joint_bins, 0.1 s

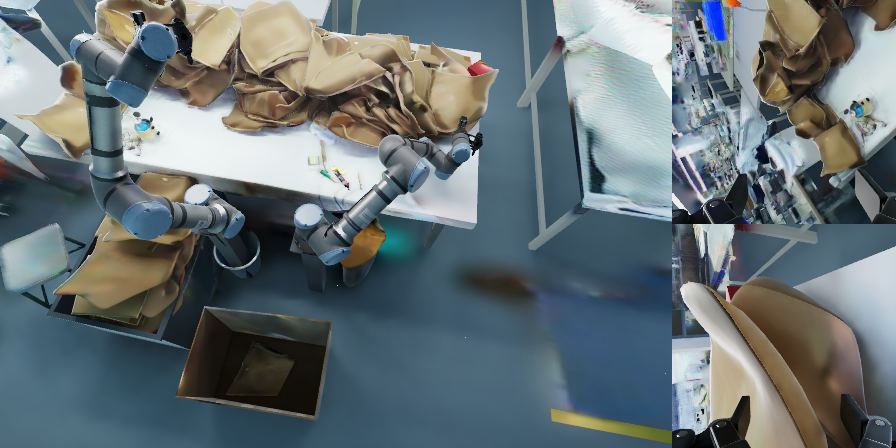R joints -131 -151 -68 9 124 72, 701 -828 815, 91 -6 -41, -41 2 -91, 75. L joints -115 -60 -60 -125 145 41, 162 248 1495, 57 64 -52, -49 -24 -84, 88. Camera -621 -458 2162, 44 8 -89, 20 -98 1

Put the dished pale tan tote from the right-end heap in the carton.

128 128 128 128 128 128 217 128 128 128 128 128 128 255
